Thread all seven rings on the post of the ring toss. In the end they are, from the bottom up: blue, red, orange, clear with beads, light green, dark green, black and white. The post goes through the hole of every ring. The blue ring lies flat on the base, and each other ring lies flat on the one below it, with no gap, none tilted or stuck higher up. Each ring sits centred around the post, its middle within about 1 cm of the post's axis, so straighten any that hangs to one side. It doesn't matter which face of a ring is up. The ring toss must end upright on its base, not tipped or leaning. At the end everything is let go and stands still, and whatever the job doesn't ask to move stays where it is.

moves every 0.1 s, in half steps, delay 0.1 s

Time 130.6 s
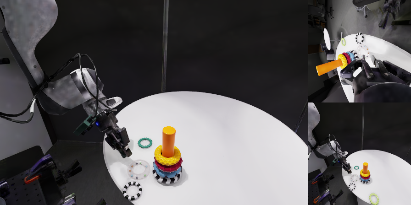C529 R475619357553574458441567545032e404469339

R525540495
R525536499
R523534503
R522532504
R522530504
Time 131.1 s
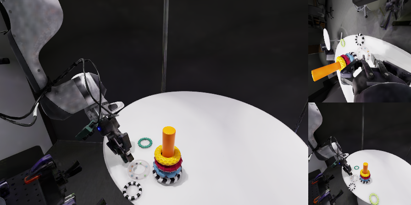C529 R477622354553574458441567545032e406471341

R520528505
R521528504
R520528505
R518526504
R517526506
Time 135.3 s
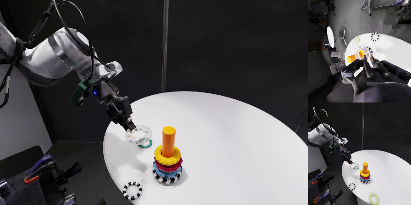C529 R481584355556573461442568544022e391458308

R558424482498490508490
R565462486496490509490
R563490491496492509490
R558508500496492507490
R552516504497492505490
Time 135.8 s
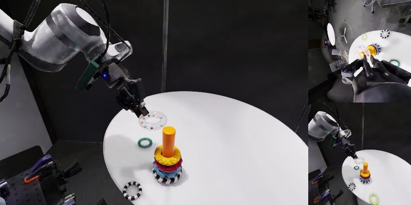C529 R492571352557574464439567542022e389458301

R545516504496490504490
R538512504496492504490
R532508503496492504490
R528502503496492503490
R520498501496492503490
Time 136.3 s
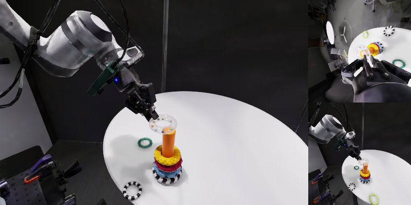C529 R499575353557574465438567541022e393459307

R519498498498494504490
R519498498498494504490
R521498499498494504490
R517498497498494504490
R513496497496494503490
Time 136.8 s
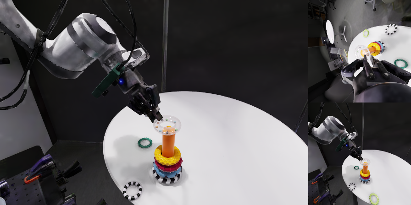C529 R502576354558574466438567540022e395459310

R508494497496494503490
R505492498498494504490
R504492497498494504490
R504490497498494504490
R502492496
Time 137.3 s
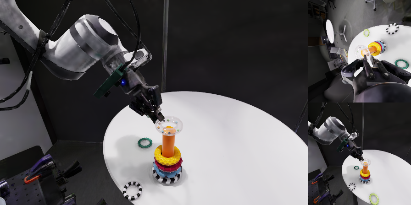C529 R504577354558574466437567539022e396459311

R498492499
R496494500
R493496501
R492496503
R493498501
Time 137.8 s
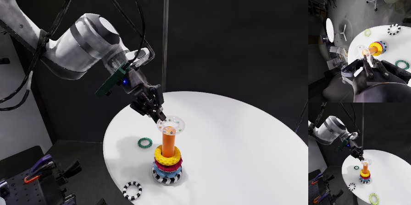C529 R505576353558574466436567537022e396459310

R493498501
R493500496
R493502496
R494504495
R494504495
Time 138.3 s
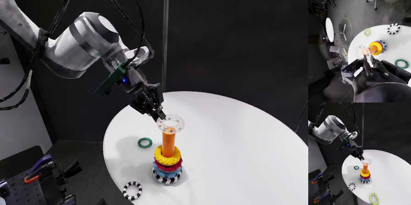C529 R504575354558574467436567537022e395459310

R495502497
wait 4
R500500500
R502502501
R501510503
R503518504
R503528504
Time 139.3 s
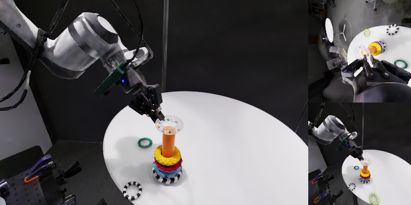C529 R503576353557575467435566538022e395459310

R504538504
R508550506
R512558508
R515576510
R518584509
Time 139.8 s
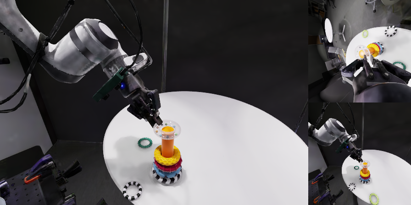C529 R502581353556575466434566537022e397460312

R519576507
R519572507
R521562508
R522554509504500496490
R525548508504500496490
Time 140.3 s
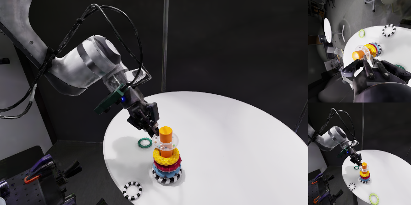C529 R501591353556575465434566536022e401461319

R525544508
R523534507
R521534508
R519532507
R517534506
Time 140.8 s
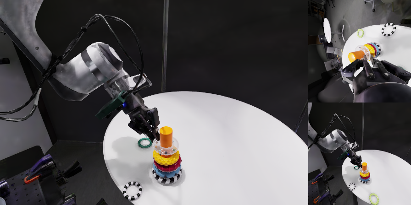C529 R501596353556575465434566536022e403463323

R517532506
R516530508504500497514
R514528507504500497509
R516524508504500497509
R515522510
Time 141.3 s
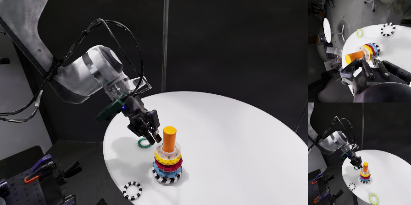C529 R501598353556575465434566536030e404464325

R517520511
R517518511504500496500
R517518511504500496500
R517518511
R514518507
R512514504
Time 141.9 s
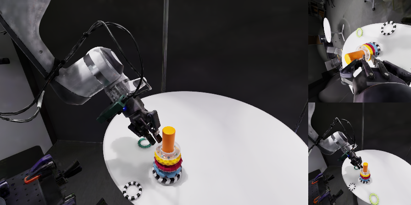C529 R502599354557575466435567537031e405464326

R507508504
R503502504
hold
R498496499
R497496496
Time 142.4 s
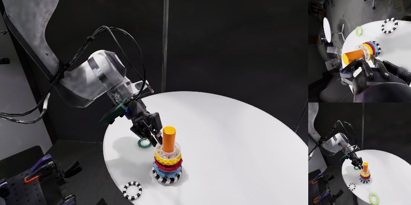C529 R503601354558574466436567537031e406465328

R497496496
R496496498
R496496498
R496496498
R496496498
R496496498
R493492501
R490486502
R479478503501500503500
R466472501
R445472486504502509540
R427474472507502517540
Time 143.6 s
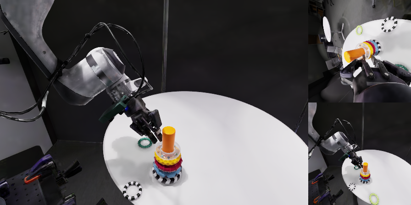C529 R503598356558575468436566539032e405464325

R423490448512502526540
R426504429518500531540
R451526415521500535537
R474540409522500536528
R489538428518500531520
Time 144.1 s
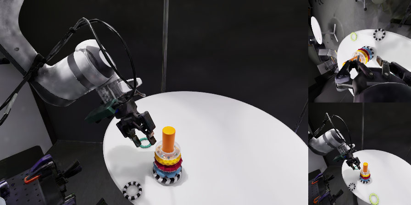C529 R493599347547585475428553545073e401461315

R512542439515500528511
R529546447513498527500
R539554448513498524500
R552562441511498523500
R563564437509496522500
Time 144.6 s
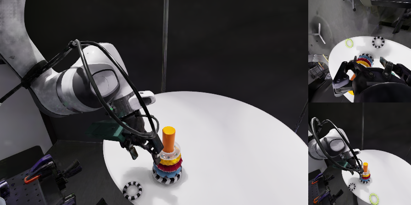C529 R495605335531594485422534552088e405462313

R567562442507496521500
R572562444507494521500
R576562446509494522500
R572560449509494522500
R572562449508494524500
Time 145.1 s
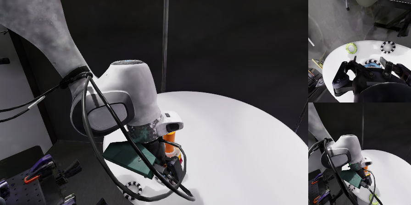C529 R505613324519598492418520554088e416466316

R573562452508492524500
R567560460509492522500
R560560470508494520500
R551558478506494519500
R540556487505494516500
